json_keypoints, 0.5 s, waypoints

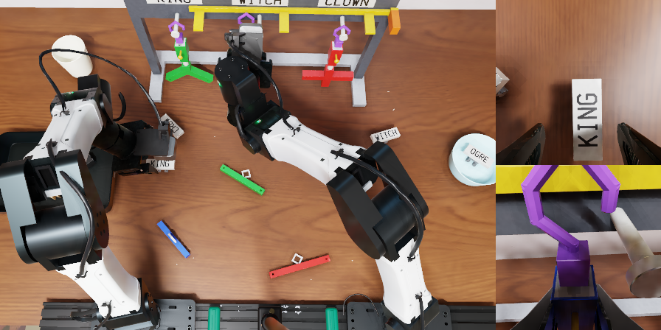R 525 53 185, 97 -1 -23, -1 -100 -2, 23. L 323 250 51, 0 -40 -91, -100 2 -1, 53. Camera 10 43 892, 34 1 -94, 1 -100 0
{"right": {"points": [407.9, 53.8, 212.6, 525.0, 74.3, 185.6, 524.4, 31.2, 184.5]}, "left": {"points": [322.2, 298.9, 160.9, 286.2, 251.0, 50.7, 359.1, 249.8, 51.6]}}

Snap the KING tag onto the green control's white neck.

{"right": {"points": [404.3, 37.6, 204.6, 521.2, 50.0, 177.2, 521.0, 23.5, 176.9]}, "left": {"points": [317.8, 293.4, 145.2, 279.7, 243.1, 36.7, 353.0, 243.3, 35.7]}}
